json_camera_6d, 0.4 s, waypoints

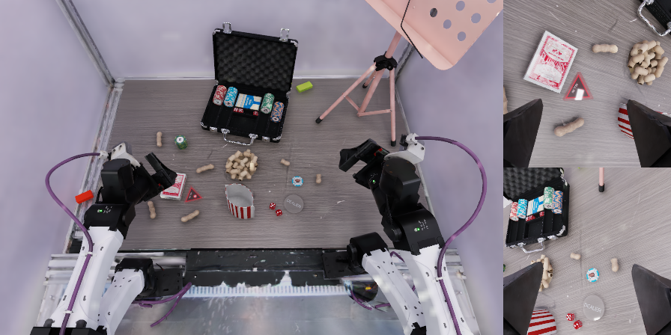R 274 -21 796, 2 -66 75, 85 41 34, 89. L -260 35 880, 10 -40 91, 85 -44 -29, 85. Camera 955, 0 -47 -88
{"right": {"position": [0.274, -0.021, 0.796], "rotation": [0.529, -0.630, -0.569, 0.849, 0.405, 0.340], "gripper": 0.089}, "left": {"position": [-0.260, 0.035, 0.880], "rotation": [-0.520, -0.801, -0.297, 0.848, -0.443, -0.291], "gripper": 0.085}}

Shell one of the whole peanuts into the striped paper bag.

{"right": {"position": [0.274, -0.021, 0.796], "rotation": [0.529, -0.630, -0.569, 0.849, 0.405, 0.340], "gripper": 0.089}, "left": {"position": [-0.236, 0.011, 0.908], "rotation": [-0.190, -0.940, -0.282, 0.932, -0.083, -0.353], "gripper": 0.072}}
